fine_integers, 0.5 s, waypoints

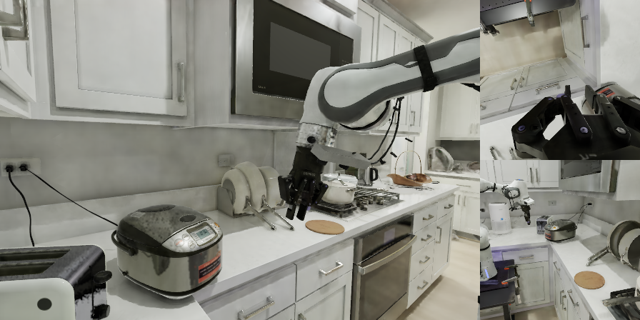R 360 129 252, 13 15 -98, 21 96 18, 27. Camera -2 572 431, 80 -60 -8, -60 -80 1
36024,12919,25166,3355,29986,2564,2747

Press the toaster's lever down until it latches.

38624,20229,25667,4580,29347,4363,2
